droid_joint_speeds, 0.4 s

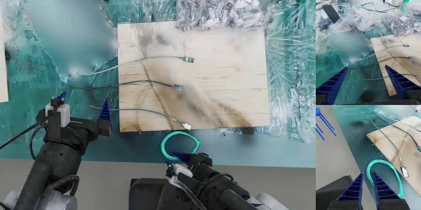R joints 8 -33 50 -117 -20 34 -108, 185 19 10, 36 68 -64, 89 -46 1, 26. L joints 26 11 -5 -134 13 45 95, 338 227 106, 81 -11 -58, -13 -99 0, 103. Camera 303 -9 856, 3 8 -100, 2 -100 -8

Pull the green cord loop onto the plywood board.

[-0.01, 0.00, 0.00, 0.00, 0.00, 0.00, 0.00, 1.00, 0.00, 0.00, 0.00, 0.00, 0.00, 0.00, 0.00, 0.00]
